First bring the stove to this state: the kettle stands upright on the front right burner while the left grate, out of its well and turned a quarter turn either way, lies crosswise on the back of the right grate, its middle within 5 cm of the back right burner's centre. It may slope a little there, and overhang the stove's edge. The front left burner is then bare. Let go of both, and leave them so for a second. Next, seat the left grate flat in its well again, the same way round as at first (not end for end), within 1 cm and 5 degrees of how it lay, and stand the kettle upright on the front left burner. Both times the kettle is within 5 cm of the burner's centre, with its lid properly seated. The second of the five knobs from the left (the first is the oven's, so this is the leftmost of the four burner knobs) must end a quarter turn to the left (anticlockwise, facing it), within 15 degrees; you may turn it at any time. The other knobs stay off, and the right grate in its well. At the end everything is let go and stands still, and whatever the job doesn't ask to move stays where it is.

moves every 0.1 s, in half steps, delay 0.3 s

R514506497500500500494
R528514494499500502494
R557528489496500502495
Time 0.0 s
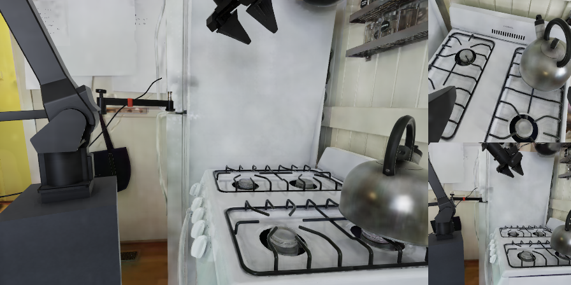C510 R524466366570563534542501409087

R578536485496500502500
R600546480496498502492
R609550477496496502500
R615554476495494504491
R614550477496492502500
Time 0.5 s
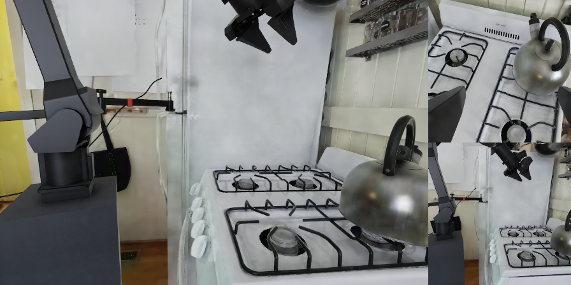C510 R539474363568566532542500409073

R615550476496490502491
R614550477497488501500
R613548475499488502491
R612546476499488502500
R596540480499490502491
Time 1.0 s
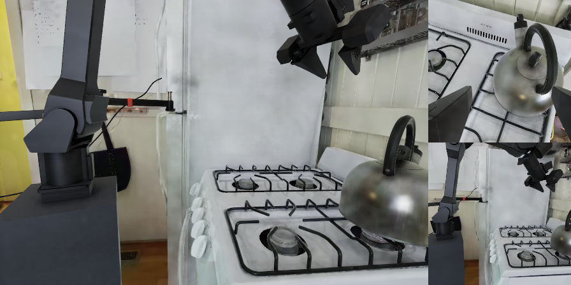C510 R568488356564569535549499413054

R579536484500490500500
R553524491500492500500
R535516494
R515506495
R506500499
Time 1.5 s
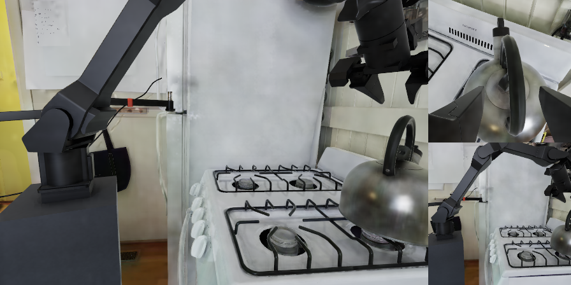C510 R590499351560570540556500417049

hold
hold
R508508510
R516516515
R527530522
R534538524
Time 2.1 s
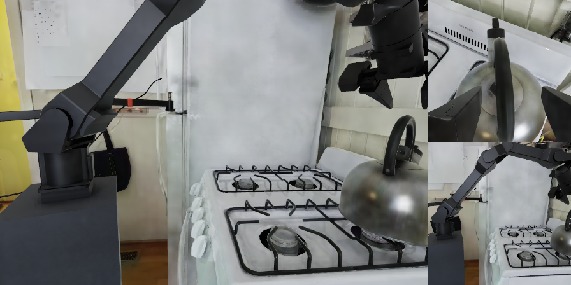C510 R592500351560570540556499417046

R530532519
R522522514
R514512509
R508506505
R505504503503500499460
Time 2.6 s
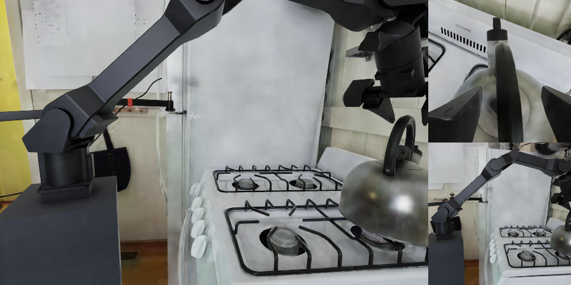C510 R599508356559570540557499418046

R503500499501500498460
R500500500500500500468
R498502499500500500488
R499500497500502500489
R500500500500500500489
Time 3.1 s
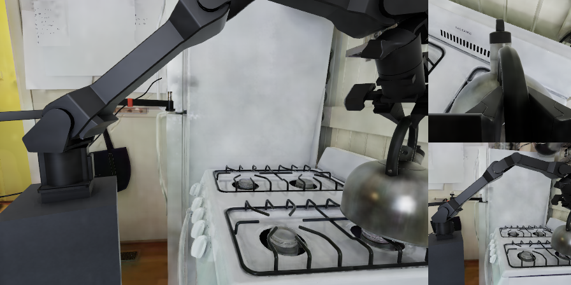C510 R600509357559569541557500418013

hold
hold
hold
hold
R500492500
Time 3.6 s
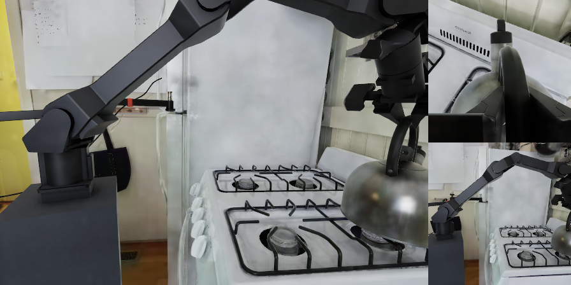C510 R600509357559569541557500418013

R499484497
R496472500
R493464500500500496490
R492462502
R488466500
R490474501
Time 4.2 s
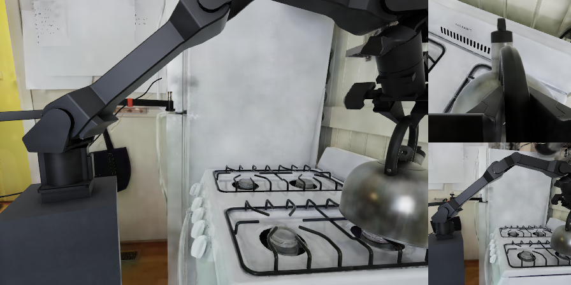C510 R598508356558571540556501417012

R491480504
R496482502
R501486503
R501488503
R502486501
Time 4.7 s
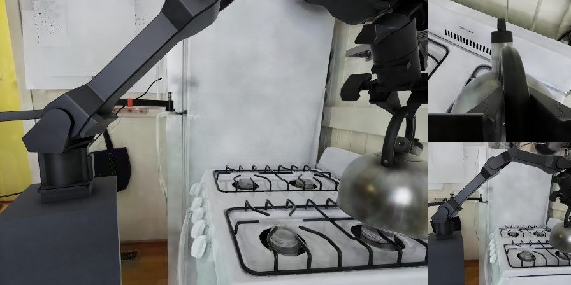C510 R596504356559570540556500417012

R502488504
R503484499
R501490503
R502496501
hold
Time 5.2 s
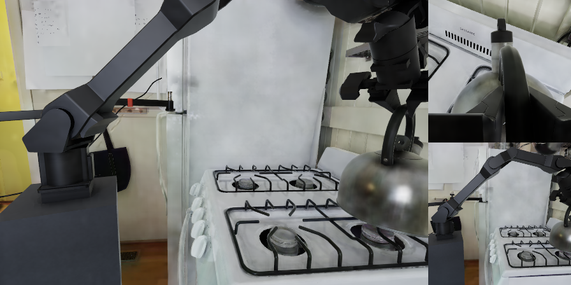C510 R596503356560569540557500417012

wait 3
R488500500500502500490
R475498498502506501490
R450500497501510503490
R434498496499514502490
R413500495500516500490
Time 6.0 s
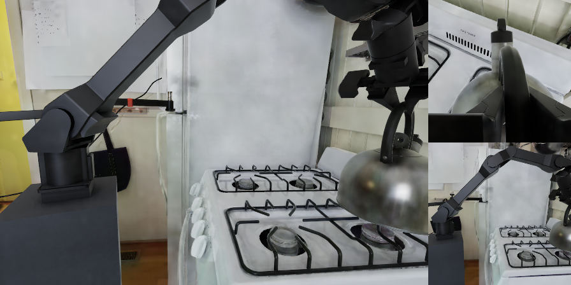C510 R594503356560569540555500417012

R402500495502520501490
R394500495502522501490
R396502493500522500490
R393506494500520500490
R394506492502522501490
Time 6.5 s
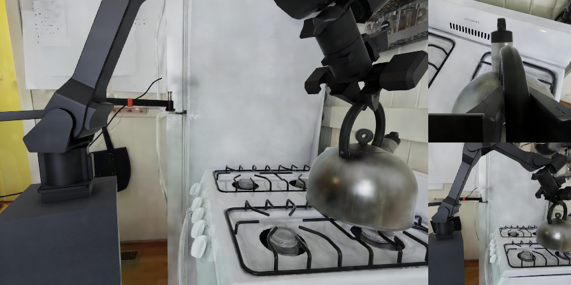C510 R572501355565570531542500409012

R396508493501522503490
R398510492499522502490
R414514493500518500490
R429516493500514500490
R456526496500510500490
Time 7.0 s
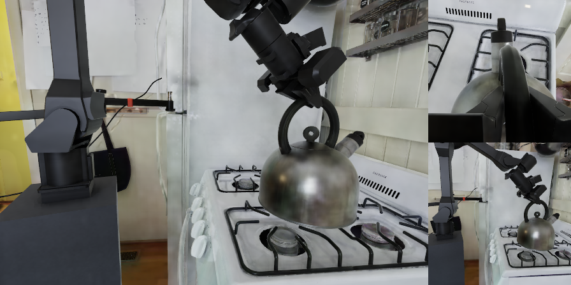C510 R545501355569570519526500403012

R475534498500506500490
R489536498
R495530497
R499522497499502502490
R498518499
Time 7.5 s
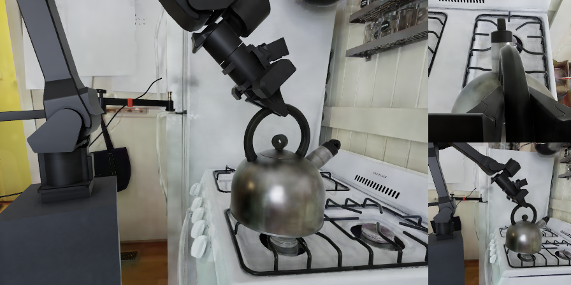C510 R534507354571570513518500402012

R500510500
R499506497
hold
R498506499
hold
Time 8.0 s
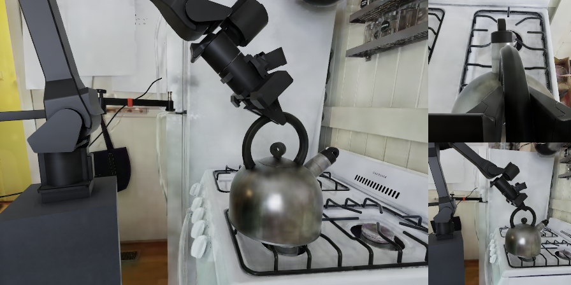C510 R534510354571569513518500402012

R499504497
hold
hold
hold
R500502500499498502525
R500502500499500502525
R500500500500500500522
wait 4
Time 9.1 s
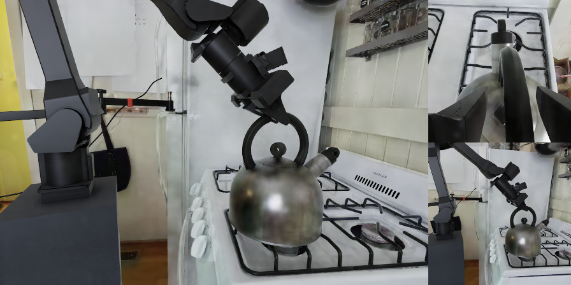C510 R534509354571569513518500402037

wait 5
R491488499
R483478497499498502500
R492470502494490501500
R506464506491484499500
R527472522484474499500
R542486534481468500500
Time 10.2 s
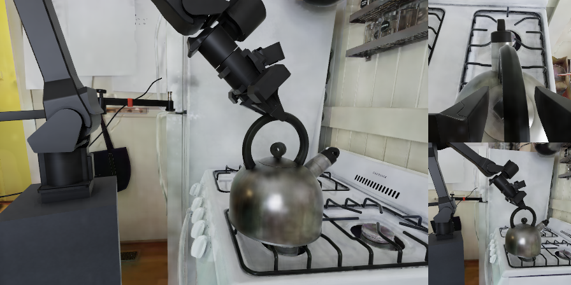C510 R533506353570570513520499402035

R550508555478460501500
R552524568479454499500
R540544582481452500500
R533554590482452498500
R523564595482452498500
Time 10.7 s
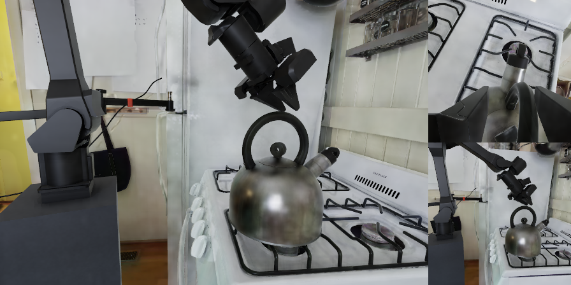C510 R541504362566573521544486412035

R519568597484452499500
R513572598487454499500
R513574598487456499500
R512574600488456497500
R515572597488456497500
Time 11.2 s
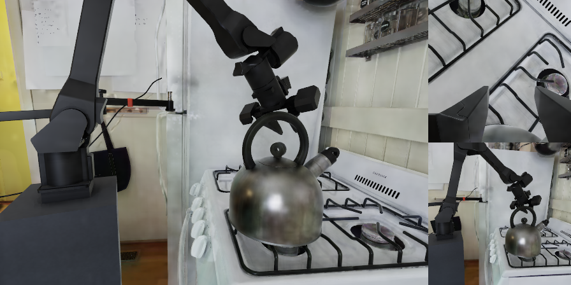C510 R549521387552577537579474444036

R513572598488456497500
R515572597488456497500
R517570593488458497500
R518570592488460497500
R519554578492466497500
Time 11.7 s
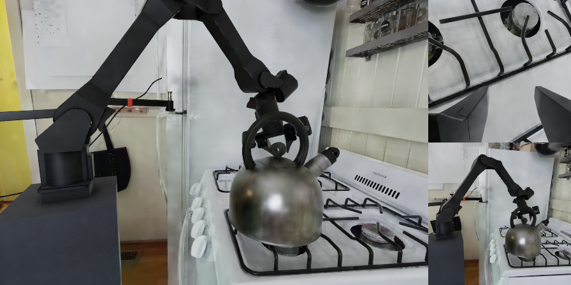C510 R552540412537580546593468481036

R516544565495472497500
R510532544497480498500
R509520527497486498500
R504510512498494499500
R502504504
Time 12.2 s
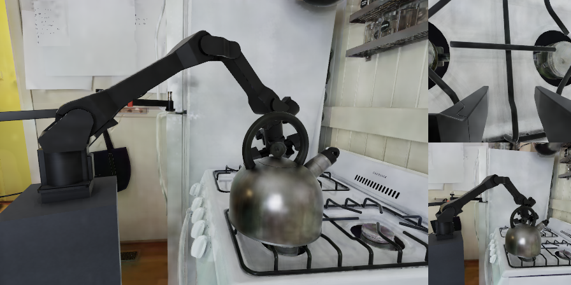C510 R556554430525583550594466509036

hold
hold
hold
R505514508
R508526517
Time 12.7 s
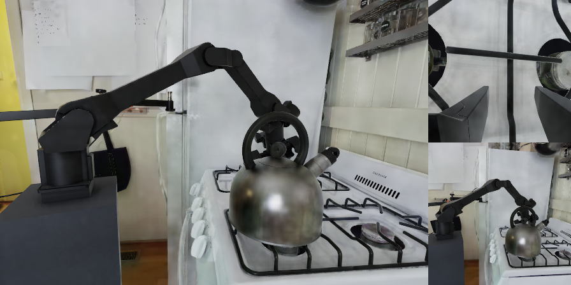C510 R557555431524583550593466512036

R514538526
R517544532
R514536526
R508526517
R505516510
R505510508
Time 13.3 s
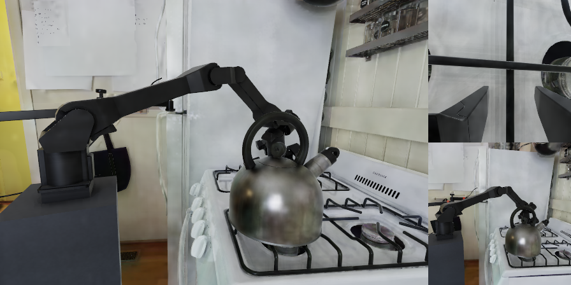C510 R560564437524583550593466512036

R504504505501500498465
R501504503501500498465
R500502500500500500479
hold
hold
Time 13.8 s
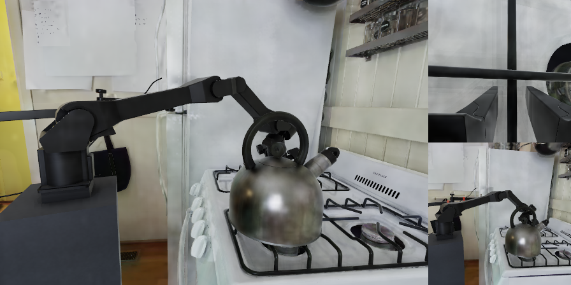C510 R561567438524583550593465512005

hold
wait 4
R502490501
R503482502501500498496
R503470502
R504460505502500497496
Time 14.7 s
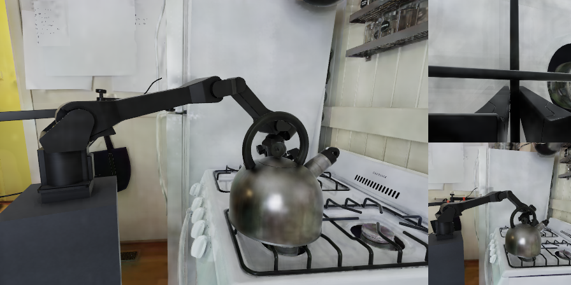C510 R560567438524583550593466512005

R504458505
R506458506
R505464503
R504470505
R504478505
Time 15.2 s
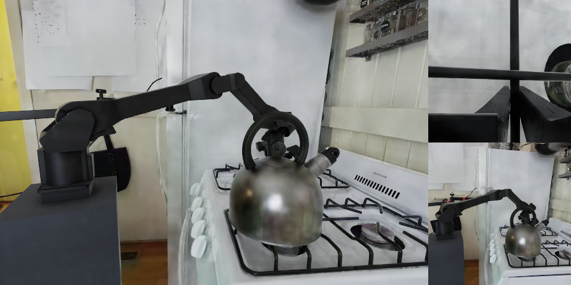C510 R560563438524584548593466512005

R506480506
R504482505
R504482505
R503486507
R506484506
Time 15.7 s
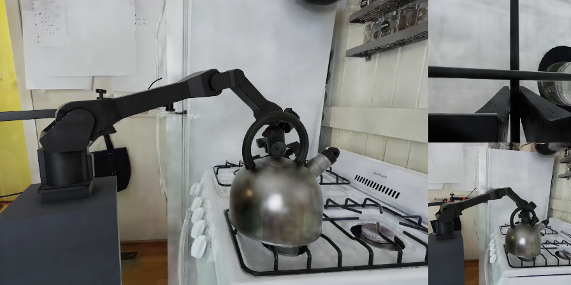C510 R560561438524584548593466512005

R504486505
R502492504
hold
hold
hold
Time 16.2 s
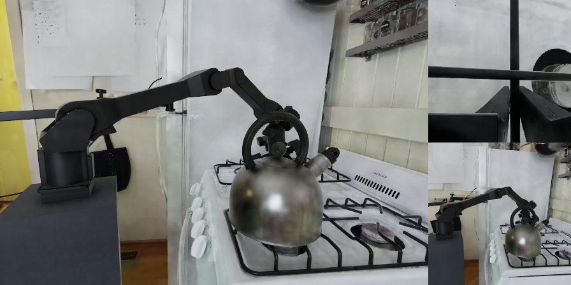C510 R561559438525583549593465512005

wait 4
R495490492502506501496
R491484487502510501496
R489472476500520500496
R490466468500526500496
R491470459502536501496
R492474452502542501496
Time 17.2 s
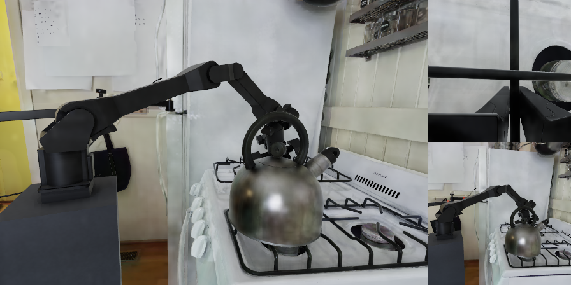C510 R559556436528583548594465506005

R500486443502546501496
R504494441502548501496
R513498442502548501496
R517498442502548501496
R525498442500546500496
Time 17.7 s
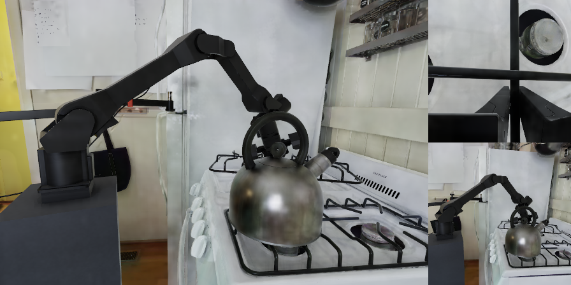C510 R558551424542583536590466473005

R530498441500548500496
R536498443500548500496
R541500443502548501496
R550500439502548501496
R554498437500548500496
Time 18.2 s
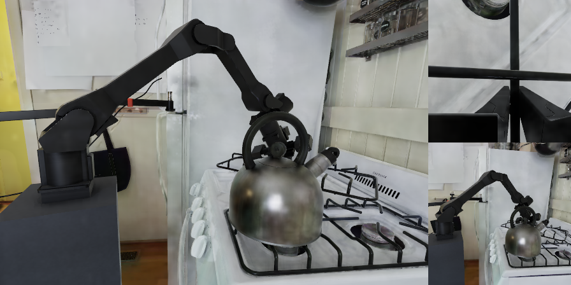C510 R564550410553583516571466439005

R561496430500548500496
R563498424500548500496
R562498414500544500496
R562498406500540500496
R549500403500532500496
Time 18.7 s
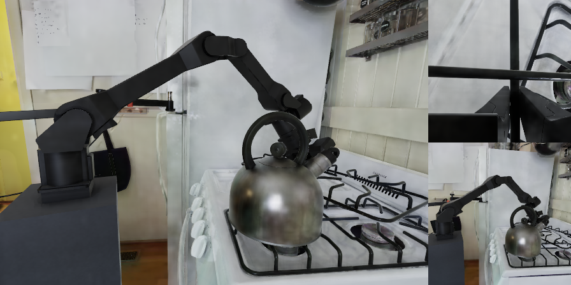C510 R577550394554584494542467415005

R539502401498528499496
R526512414498520499496
R517518428498516499496
R508532458497508501496
R505536477
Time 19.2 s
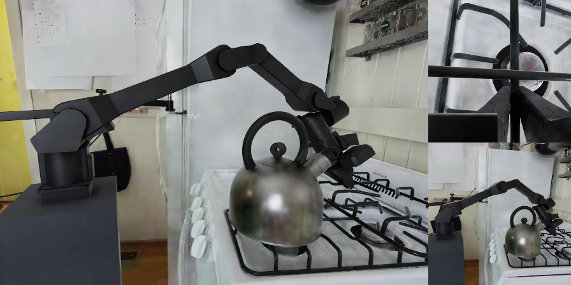C510 R588551371551584479517467407005

R500536488499502502496
R497532493
R498518496
R496518495
R494514494
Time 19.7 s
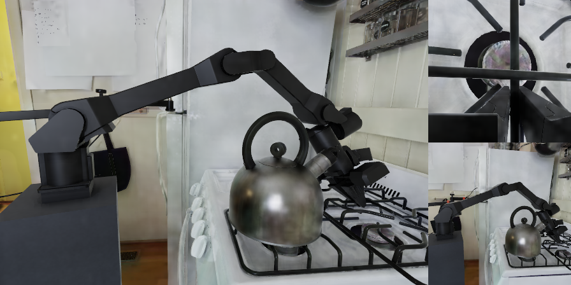C510 R589558365549584477514467407005

R497508493
R496510495
R497510493
R497508493
R496508495
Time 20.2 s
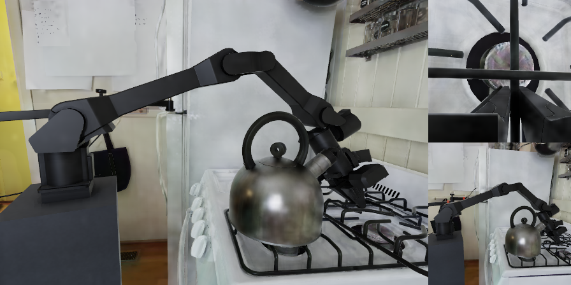C510 R589559366551583478513467407005

R498508496
R496510495
R497504498
R498504496
R498504499
R498504499
hold
R496498500501500503514
R496494500499500502508
R492482502499500502510
R492470509
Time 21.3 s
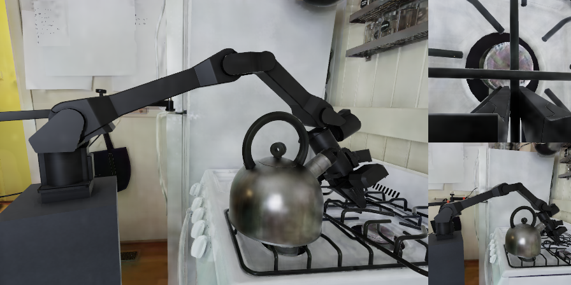C510 R589559366551583477513467407005

R496460510501498498513
R498464506
R498480506
R498492506
R501496506
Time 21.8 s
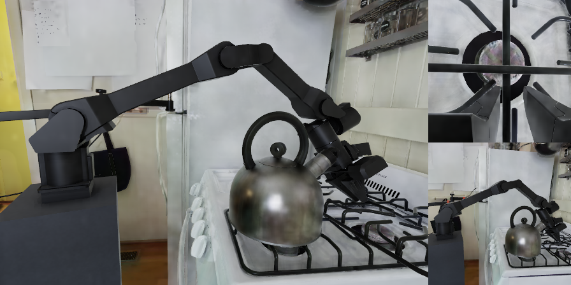C510 R587553365549584476513466407023

R501496506
R501496506
R501496506
R500498504
hold
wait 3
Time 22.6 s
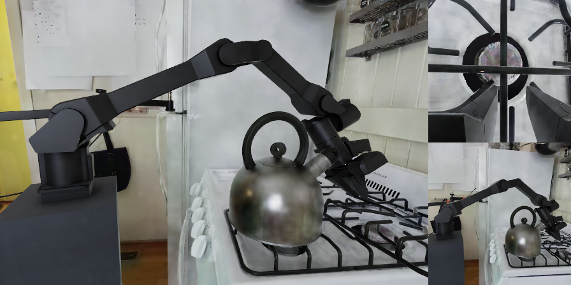C510 R587552365550584477513466407022

hold
hold
hold
hold
hold
hold
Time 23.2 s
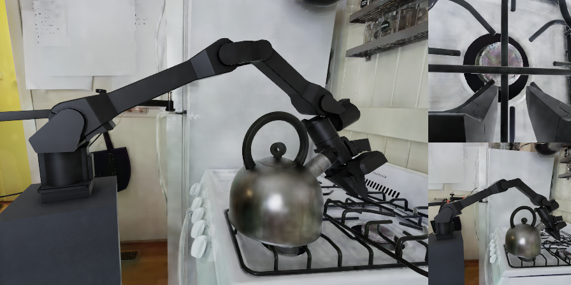C510 R587552365550584477513466407022

hold
hold
hold
hold
hold
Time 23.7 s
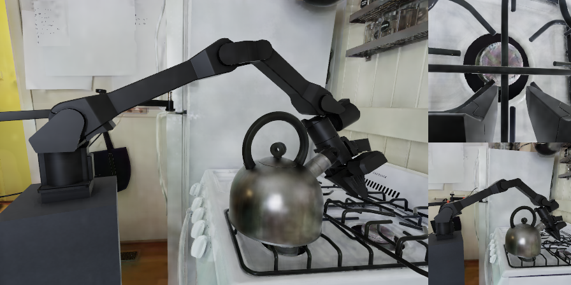C510 R587552366550584477513466407022

R504510498
R506522502
R509528501
R508524498
R508516498
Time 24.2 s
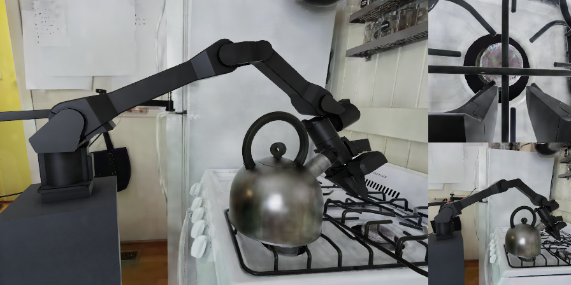C510 R588554366550584477513466407022

R507512497
R503508499501500503478
R500504500501500503478
R500500500500500500492
hold
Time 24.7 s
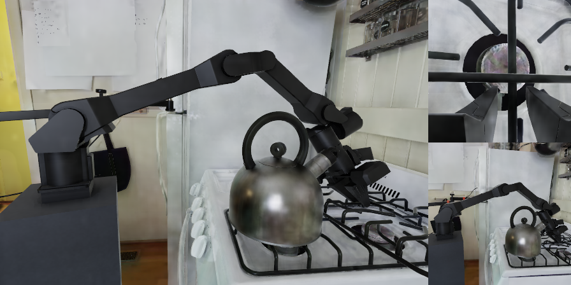C510 R589558365549584477513466407008

hold
hold
hold
hold
hold
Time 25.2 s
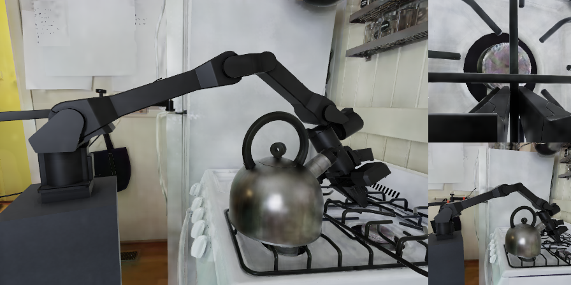C510 R589558365549584477514467407005

hold
R502494501
R504488498501502498496
R504476500
R503468502
R506464502
R508462503
R508464503502500494496
R508470503502500494496
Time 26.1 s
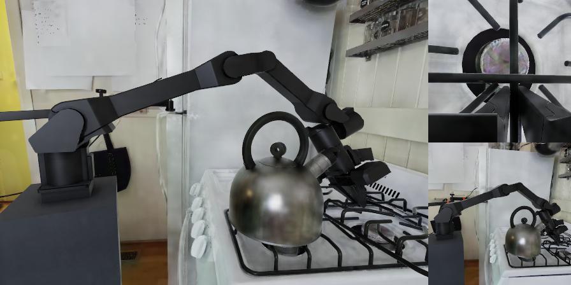C510 R588557365547585476514466407005

R507478504
R507482504
R507482504
R508482503
R508480503
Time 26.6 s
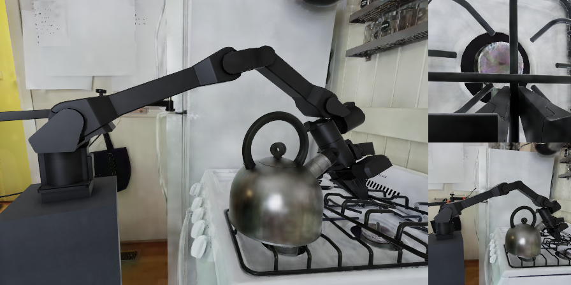C510 R588554365547585476514466407005

R507482504
R505488503
R503494499
hold
hold
hold
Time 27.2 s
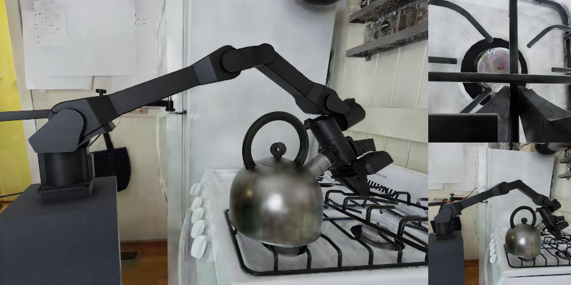C510 R589552365549584477513466407005

hold
R499492509500498500496
R495490523504496500496
R491486544506492502496
R485486561508486503496
R475490581509480501496
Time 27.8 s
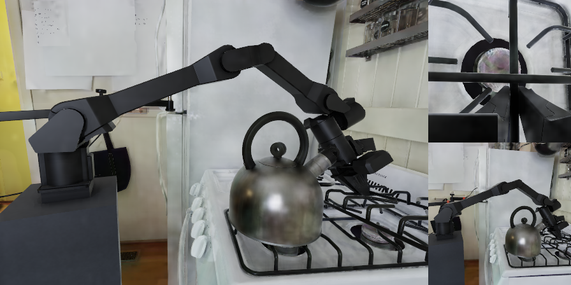C510 R589551366549584478514467407005

R465500594509474501496
R452504595506466502496
R443504594502460501496
R438504584498456499496
R436502578497454498496
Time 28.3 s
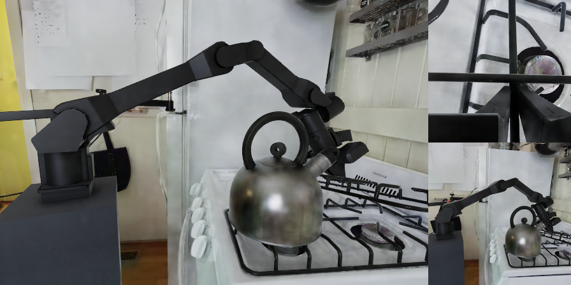C510 R584549384551586491528473408004

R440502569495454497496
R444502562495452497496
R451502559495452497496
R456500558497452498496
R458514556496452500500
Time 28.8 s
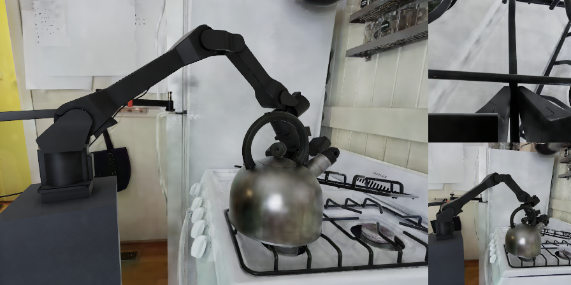C510 R568549405551585512564471429005

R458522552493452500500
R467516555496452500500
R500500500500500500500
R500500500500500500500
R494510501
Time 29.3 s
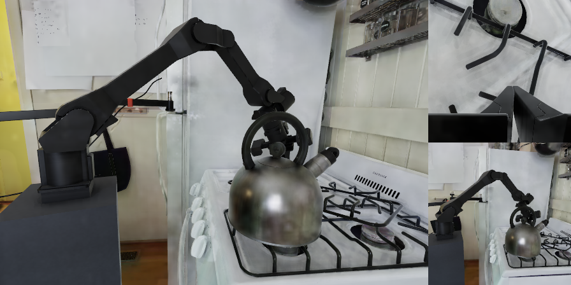C510 R561546420547583531586466461000

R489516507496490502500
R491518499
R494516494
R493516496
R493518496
